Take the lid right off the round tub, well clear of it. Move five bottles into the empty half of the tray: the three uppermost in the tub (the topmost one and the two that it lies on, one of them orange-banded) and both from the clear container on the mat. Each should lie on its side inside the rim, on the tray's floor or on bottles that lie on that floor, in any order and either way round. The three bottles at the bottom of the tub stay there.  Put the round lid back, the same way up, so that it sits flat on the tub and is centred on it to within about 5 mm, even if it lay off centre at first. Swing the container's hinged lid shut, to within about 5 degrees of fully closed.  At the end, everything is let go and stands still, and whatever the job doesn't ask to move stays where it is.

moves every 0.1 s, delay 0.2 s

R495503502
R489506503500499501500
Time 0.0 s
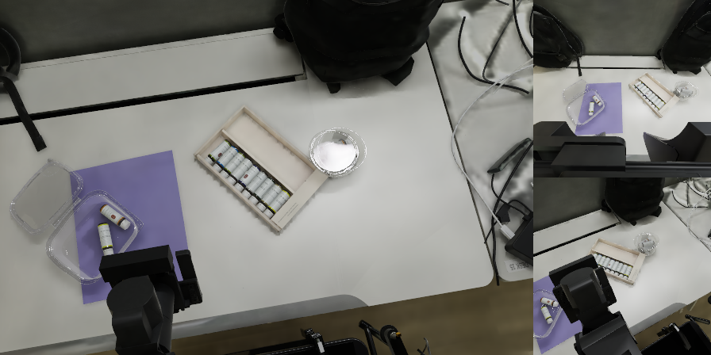C574 R460698269489565575599498516073

R480517506499499500494
R474529509498499499494
R476535509496500499500
R477542508494501498496
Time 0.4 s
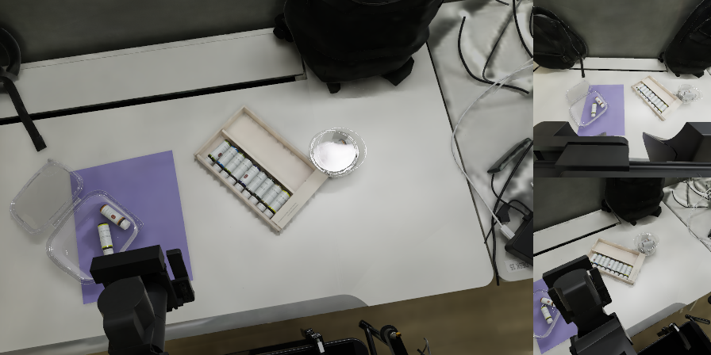C574 R454698271486563576598498520063

R478541509495502498495
R474541510496502498500
R481534508496502499505
R481535508496502499492
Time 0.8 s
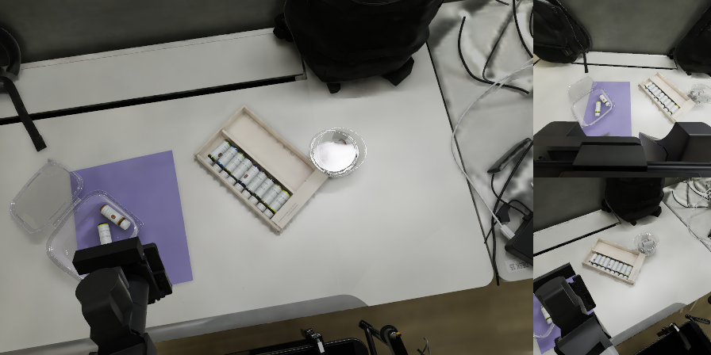C574 R445709273485567573597497522062

R480535508497502499492
R474540508496501498500
R479537505496501498500
R480537505496501498494
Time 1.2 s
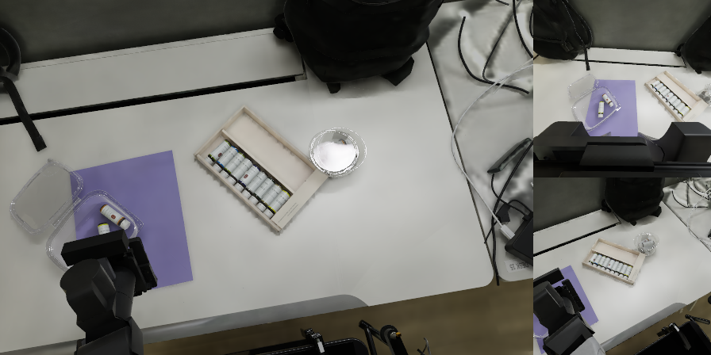C574 R437717276485569571597497524054

R481537506496502498494
R475541508496501498500
R480536505496501498500
R479533506497501498494
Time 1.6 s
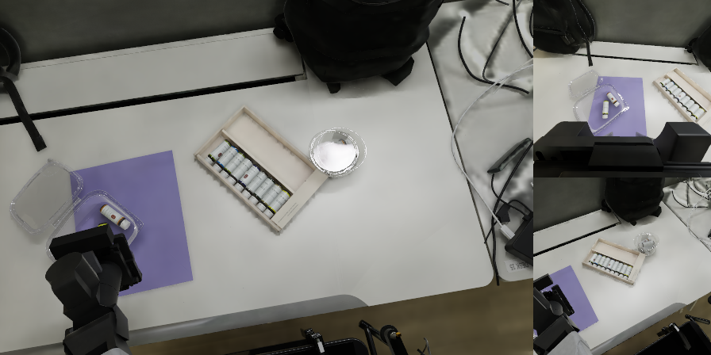C574 R429726278485571568597496525047

R478529509498501499494
R473532511498501499500
R477527509
R480524508499501499494
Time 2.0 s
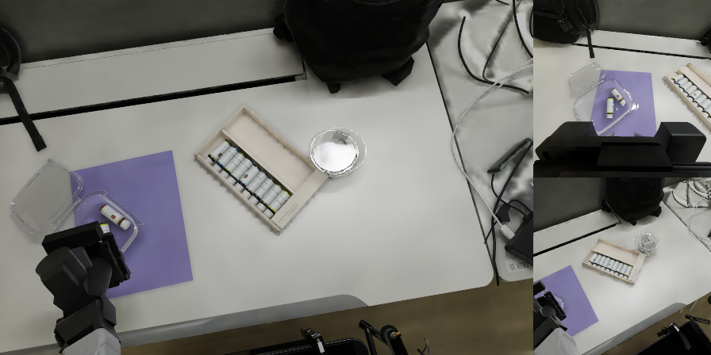C574 R422737279485575565596495527041

R483519508499501499494
R484517509
R486518507
R489517504
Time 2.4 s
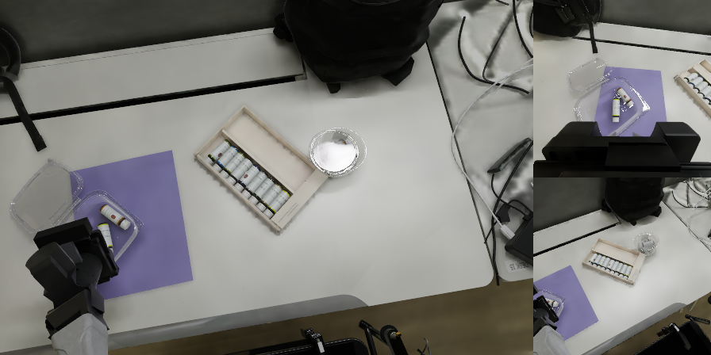C574 R416743282485576564596495528034

R492515503499501499500
R493513503
R493512503
R493513503499501499500
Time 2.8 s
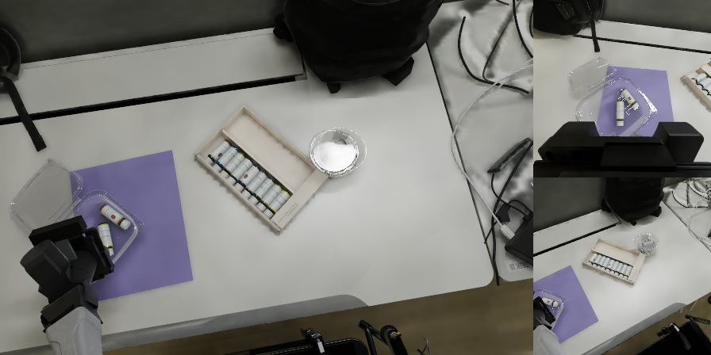C574 R413746282485576563596495529034

R493514502
R494513502
R497511501
R498509500
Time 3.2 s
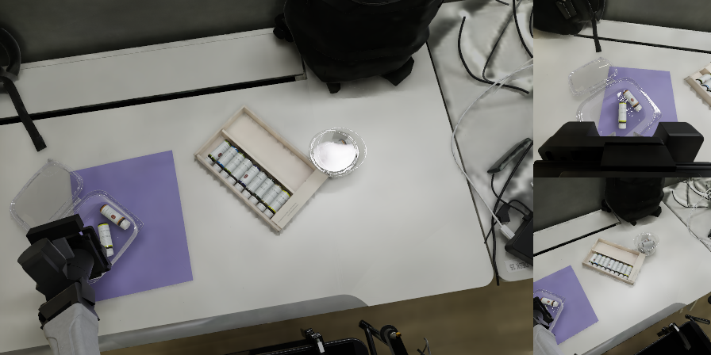C574 R411748283485576563596495529034

R500508500
R500508500
R500508500
R500508499
R500507499
R500505499
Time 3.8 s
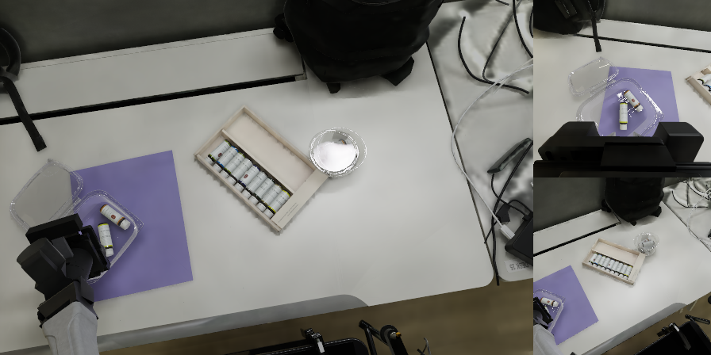C574 R410749284485576563596495529034

hold
hold
hold
hold
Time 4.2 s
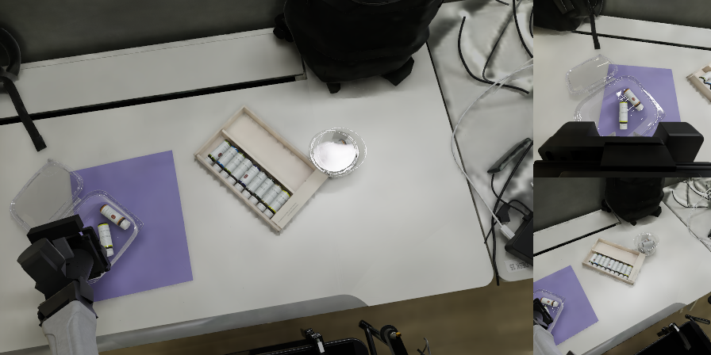C574 R410750283486577563596494528034

R500502504
R500505508
R497511517
R496517523
R495522527
R498524526
R501517519
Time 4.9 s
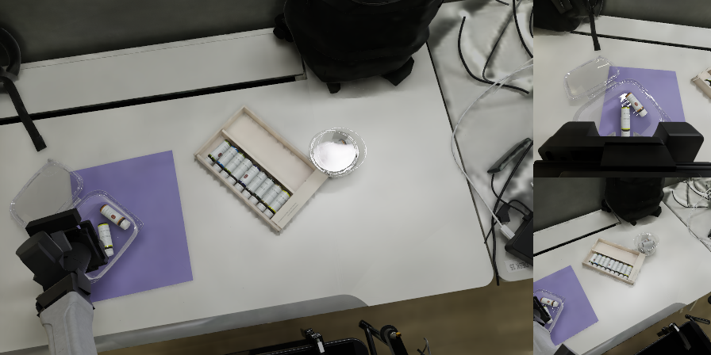C574 R407755289487577563596494527034

R500516513
R499514510
R498513510
R500514508
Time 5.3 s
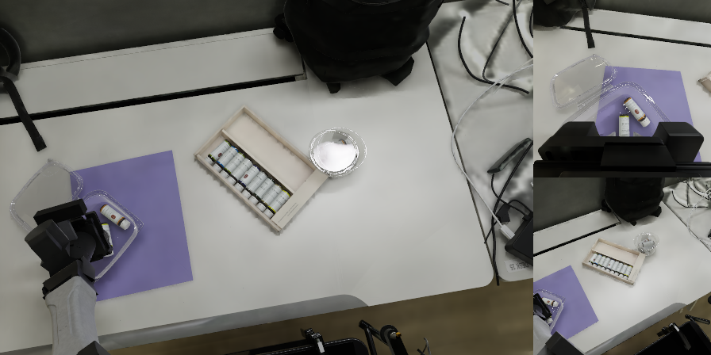C574 R407761294488577563596493526034

R502513506
R502511506
R502509505
R501509505
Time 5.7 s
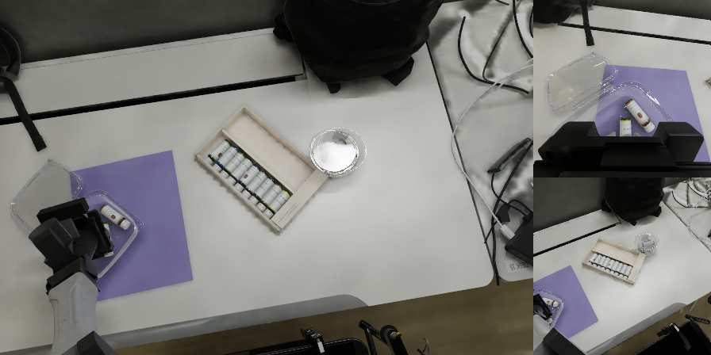C574 R406765295488577563596493527034

R501509504
R502508504
R502507503
R502505503
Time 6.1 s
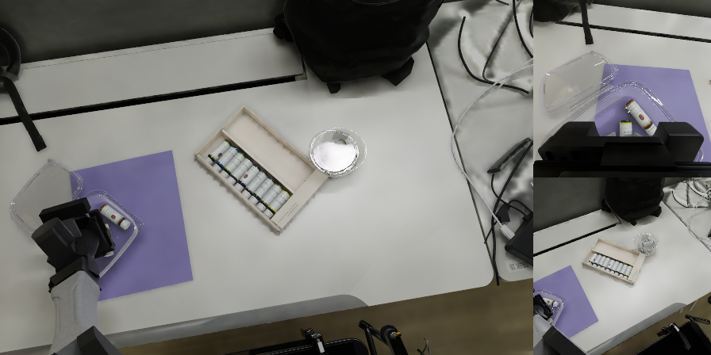C574 R406768296487576563596494527034

R503504503
R503503502
R503502502499499500480
R503502502499499500480
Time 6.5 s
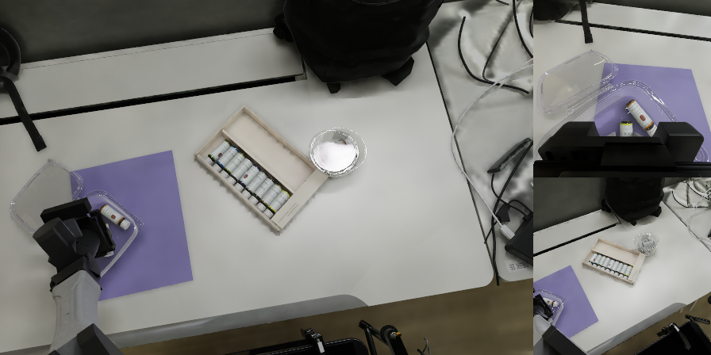C574 R406768296487576563596494527034

R503502501499499500491
R503503500499499500495
R503503500499499499495
R503502500499500499495
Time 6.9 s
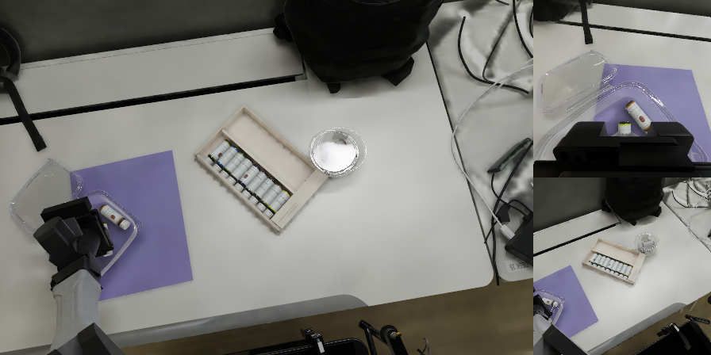C574 R406768297487576563596494527020

R503502499499500499504
R502502499
R502502499
R502502498
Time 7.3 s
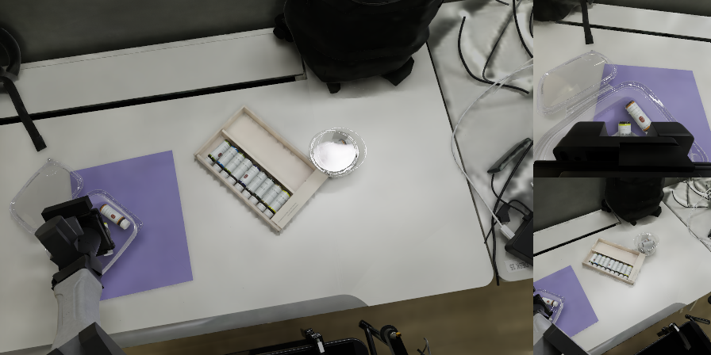C574 R406768297486576563596494528020

R502502498
R502502498
R502502498
R502502498
R502502498
R502502498
R502502498
R502502498
R502502498
R501497499500500500500
R500492501501500501500
R498479503503500502500
R497466504504500503500
R495450504505500503500
R493434504506500504500
R494418508508500506500
R491425512510500507500
R495423512510500507500
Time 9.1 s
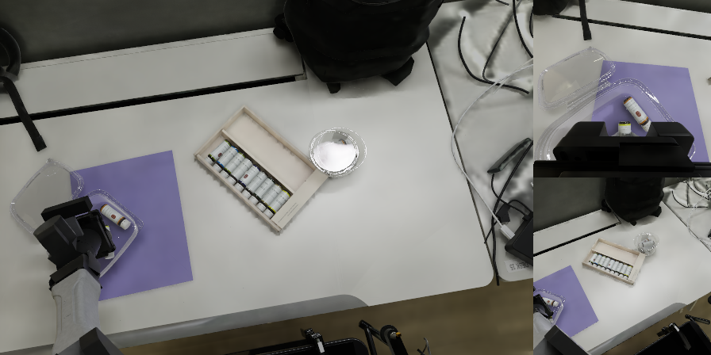C574 R408762295488579560596493528020

R508437514508501505500
R522446514505502504500
R520455513505501504500
R523464516506501504500
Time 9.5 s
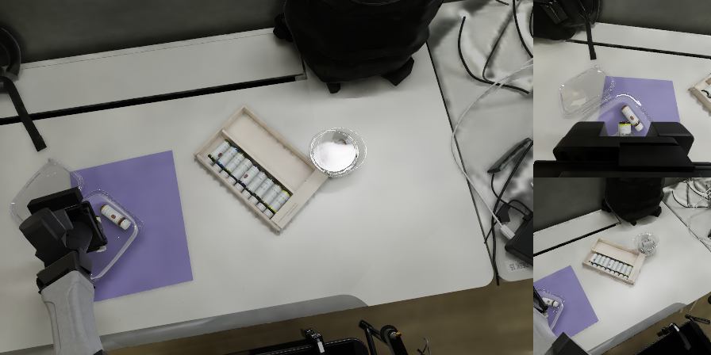C574 R411749298488576563596494526020

R522470518507499505500
R525473520507499505500
R517474516507498505500
R520475517508499505500
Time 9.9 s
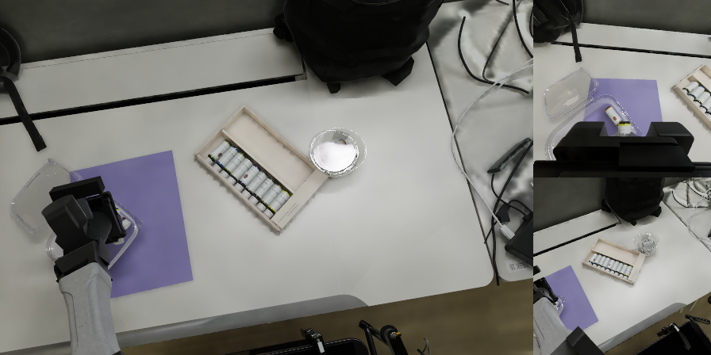C574 R422747302491578562597494522020

R520477517508498505500
R524478520509498506500
R517476520509498506500
R521476523510499505500
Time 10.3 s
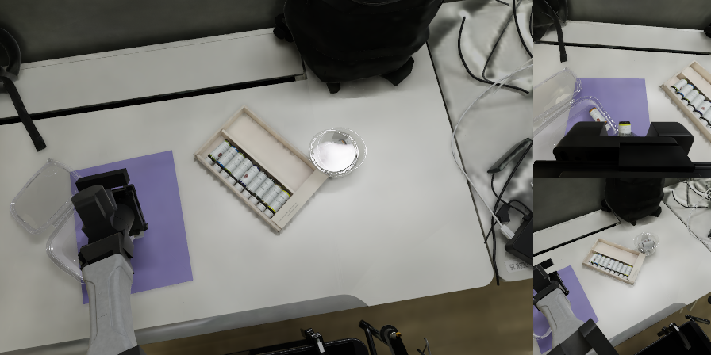C574 R433749305493579561598494519020

R521477524510498505500
R524480526510498505500
R518480523510498504500
R520483524509499503500
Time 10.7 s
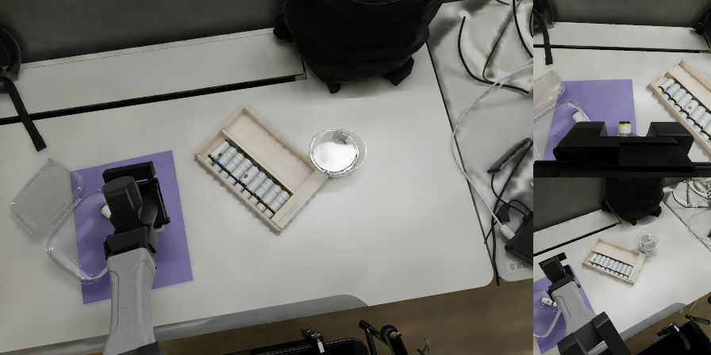C574 R444749309493579561599496516020

R521486526509498503500
R525488529508498503500
R518487527509498503500
R522487528509499503500
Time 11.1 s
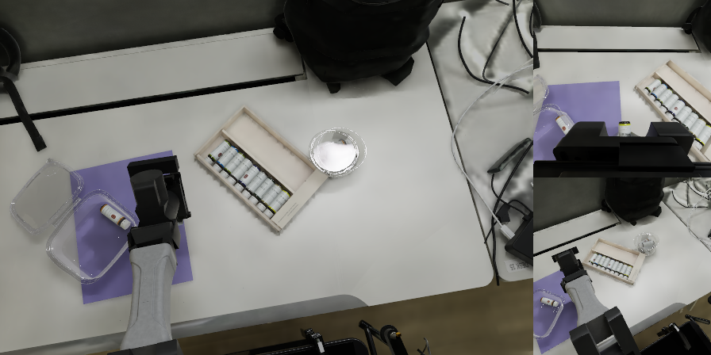C574 R455750312495578562599496513020

R522486528509498503500
R526487532509498503500
R520486529509498502500
R523486527508499502500
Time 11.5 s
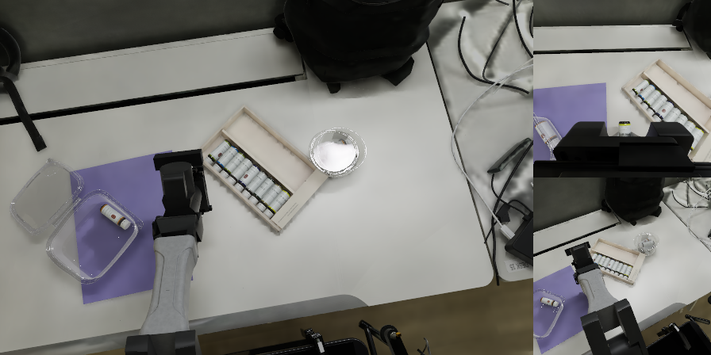C574 R465751317496578562599497510020

R523487527508498502500
R527488529508498502500
R521489524507498501500
R524491522506499501500
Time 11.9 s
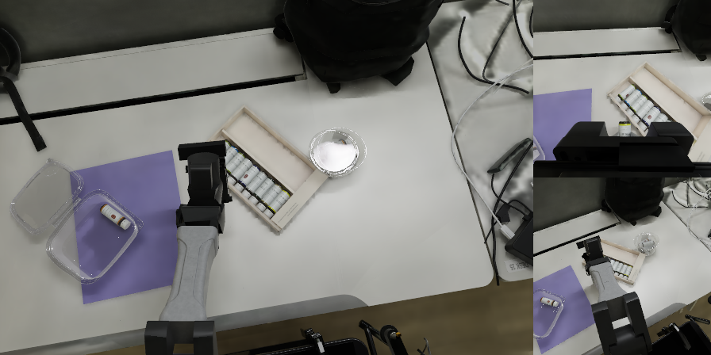C574 R476752323497577564600498508020

R525491522505499501500
R529491526505499501500
R523490522505498501500
R525490521505499501500
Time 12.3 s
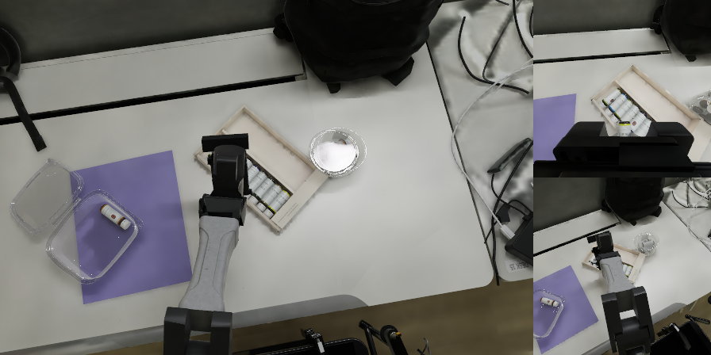C574 R486754328498577564600498505020

R526492520505498501500
R529492525505498501500
R520491520505498501500
R522492519504499500500
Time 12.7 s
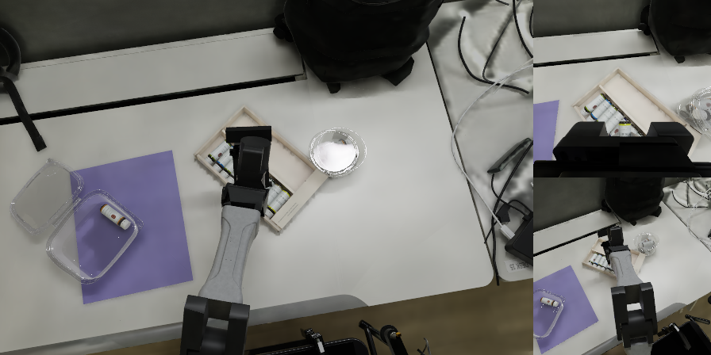C574 R498755332500576564600498502020

R523492519504499501500
R519491521505498501500
R520492519505498501500
R521493515503499501500
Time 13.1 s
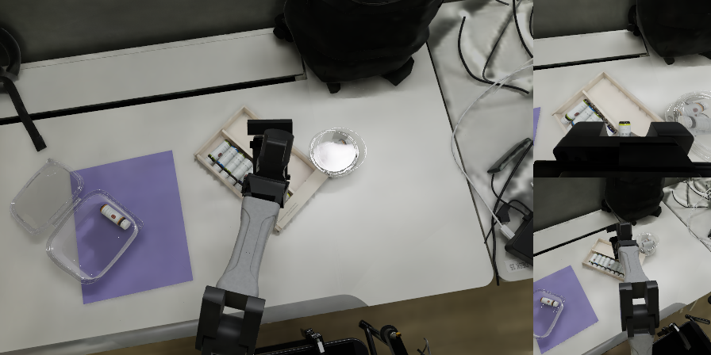C574 R507757337501576565600499500020

R517494516504499500500
R512496514504498500500
R505503510503497501500
R500508510503497501500
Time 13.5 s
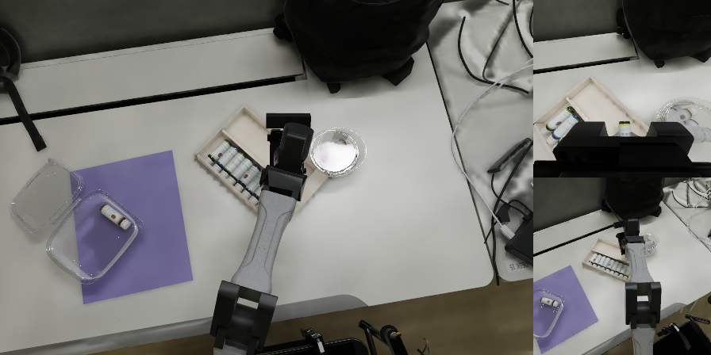C574 R516759340503576565600498497020

R497504510504497500500
R496503510505497500500
R496500511506497500500
R496501512506497500500
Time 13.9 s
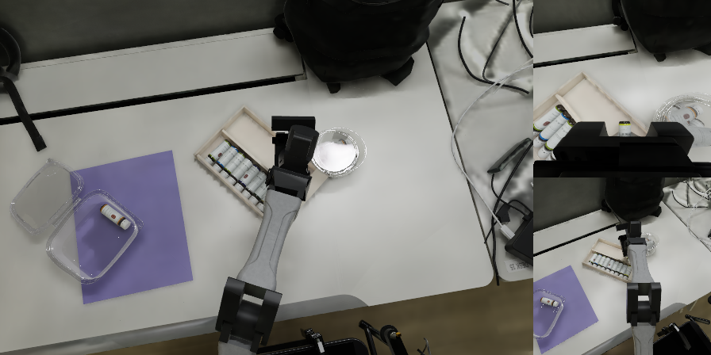C574 R517764339502578563600499498020

R497502512506498500500
R497500513507498499500
R497500512507498499500
R497500512507498499500
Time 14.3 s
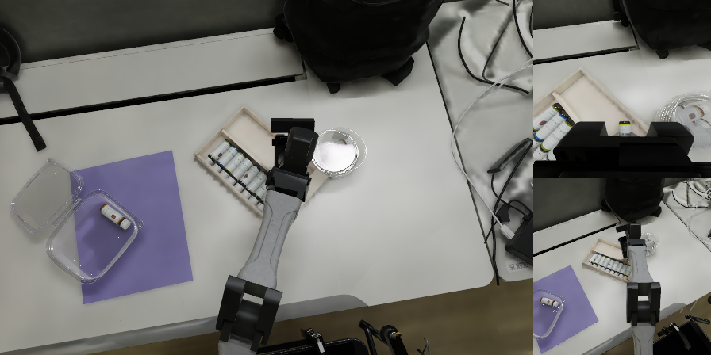C574 R516767339501578563600500498020

R498497514507498499500
R498497514507498499500
R497498513506498499500
R497498512506498499500
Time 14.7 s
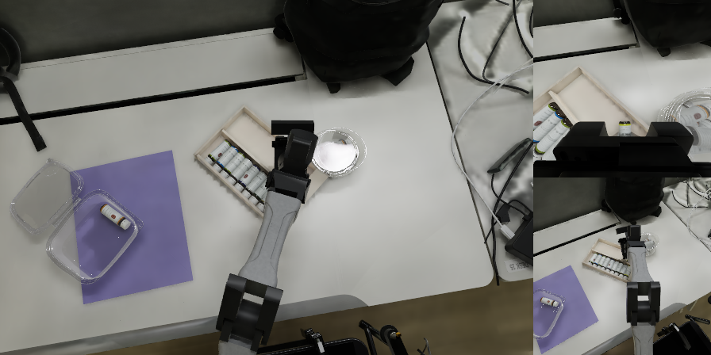C574 R516768339501578563600500498020

R497498512506498499500
R497498512506498499514
R497498511506498499512
R497498511506498500510
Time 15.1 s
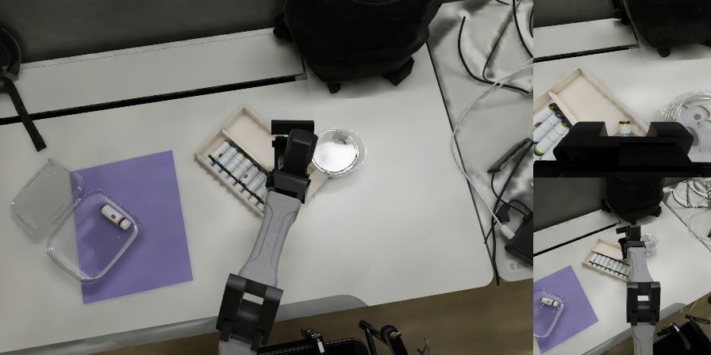C574 R517768340501577564600499498022

R496498509504498500500
R496495508504498500500
R497495505
R499495503
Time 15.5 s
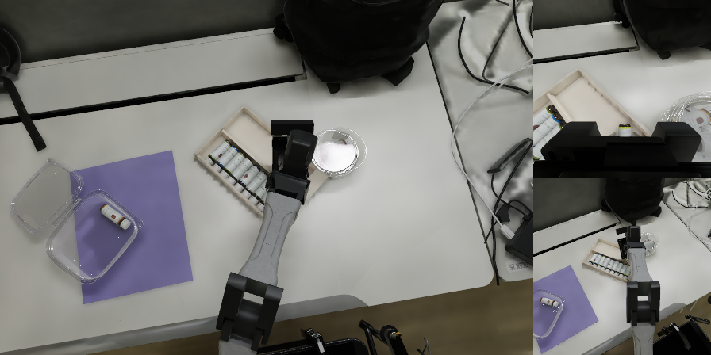C574 R517769341501575566600499499032

R499497500
R499496500
R500496500
R500496499
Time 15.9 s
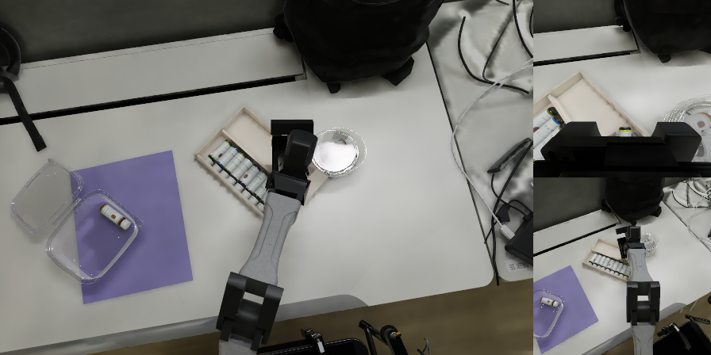C574 R516769342500574567600499500032

R500496499
R500496499
R500496500
R500495500
R500495500
R500496500
R500496500
R500496500
R500496500
R501491501
R501486502501500499500
R502473505504500499500
R503460509506501498500
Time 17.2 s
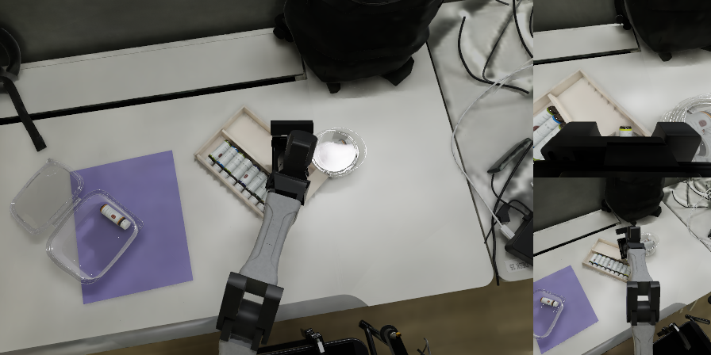C574 R516770341500575566600500500032

R503447510507500497500
R503440509507500497500
R498443506506500498500
R493449502504499498500
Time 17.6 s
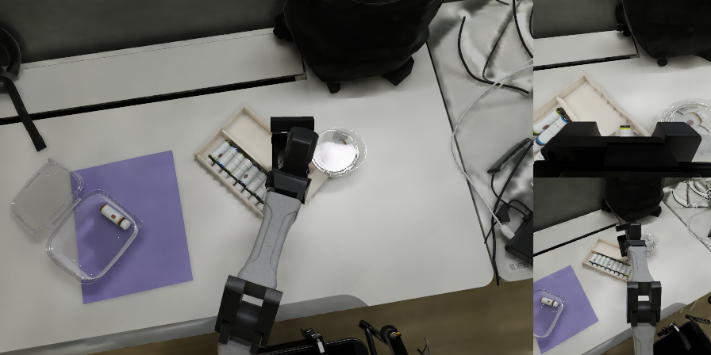C574 R517760342501573569600499500032

R483465496501496498500
R475478492499494497500
R463493487497492496500
R457502484496490496500
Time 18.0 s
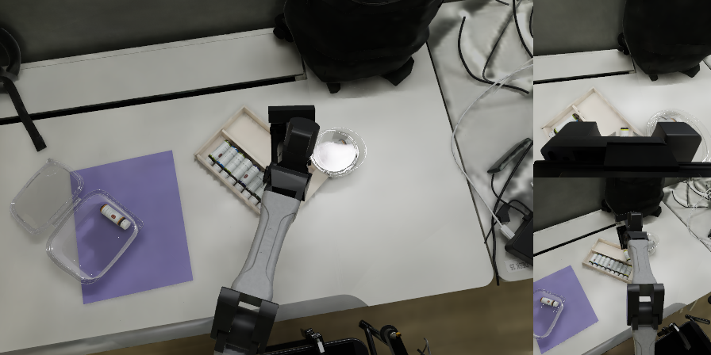C574 R514746342501570571600497502032

R465503490498491495500
R468498494500491494500
R470494495502491493500
R467492492502491493500
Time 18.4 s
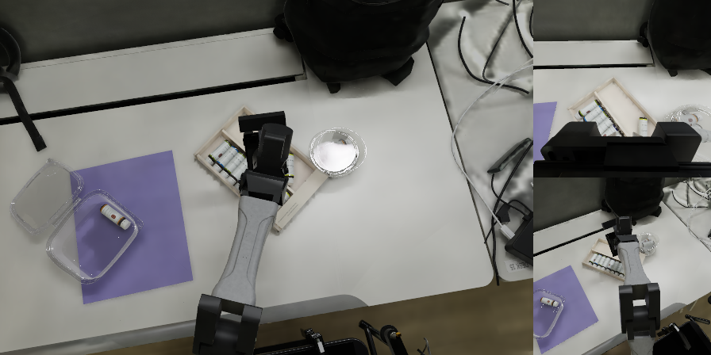C574 R500749335494576565599496514032

R477490498503494494500
R474490499503493494500
R473493497502493494500
R467497490500491494500
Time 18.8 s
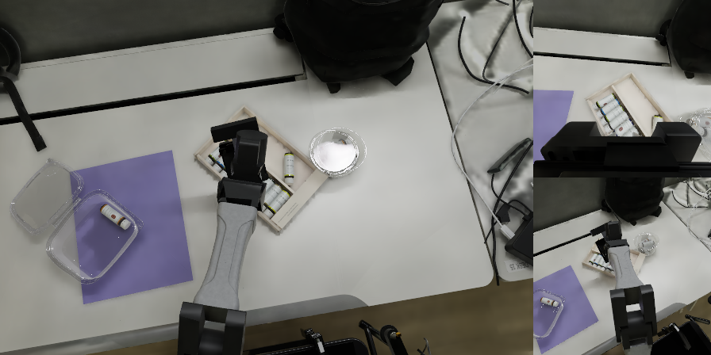C574 R489748331490577563597493524032

R474497493501493494500
R471496493501492494500
R469496493501492494500
R466496490500491494500
